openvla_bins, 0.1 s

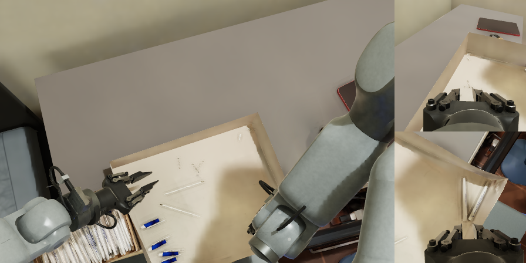R 151 250 1132, 1 26 96, 74 64 -18, 22. L -105 108 1133, 65 -27 71, 61 74 -28, 26. Camera 1248, 0 -26 -96

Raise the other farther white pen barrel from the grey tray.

128 128 128 128 128 128 63 120 124 123 131 134 116 75
